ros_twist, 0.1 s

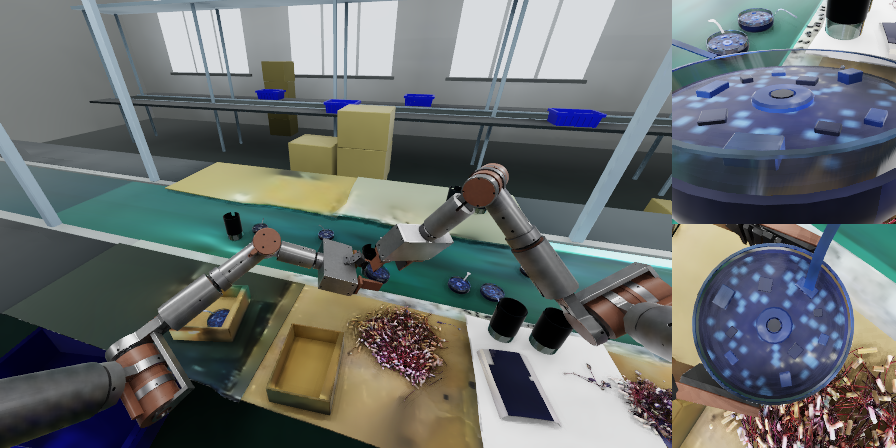R 671 -130 178, 32 42 -85, 39 -87 -29, 71. L 680 -97 133, 5 -93 -37, -100 -5 -1, 66. Base. Camera 146 0 618, 85 0 -52, 0 -100 0

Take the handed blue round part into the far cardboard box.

right_twist: {linear: {x: -0.017, y: -0.032, z: 0.035}, angular: {x: 0.00, y: 0.00, z: 0.00}}
right_gripper: {position: 0.072}
left_twist: {linear: {x: 0.000, y: 0.000, z: 0.000}, angular: {x: 0.00, y: 0.00, z: 0.00}}
left_gripper: {position: 0.064}
cmd_vel: {linear: {x: 0.000, y: 0.000}, angular: {z: 0.00}}
